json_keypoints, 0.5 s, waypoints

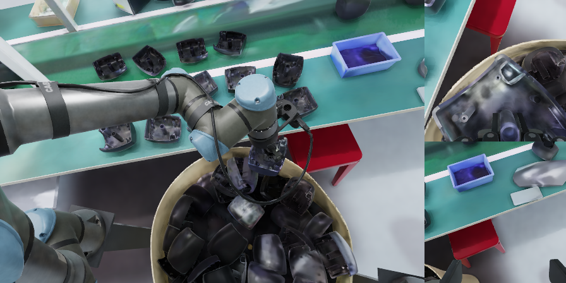R 373 -527 446, 51 3 -86, 1 -100 -4, 87. L 337 -63 92, -1 -22 -98, -74 -65 15, 19. Camera 76 -7 766, 37 16 -91, 19 -98 -10
{"right": {"points": [312.7, -530.8, 549.7, 373.0, -473.2, 448.1, 373.7, -580.4, 444.4]}, "left": {"points": [338.1, -36.9, 208.6, 322.6, -76.0, 94.5, 351.4, -50.6, 88.5]}}

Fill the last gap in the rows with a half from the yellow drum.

{"left": {"points": [367.7, 99.5, 263.6, 363.3, 68.6, 147.3, 377.6, 82.4, 144.8]}}
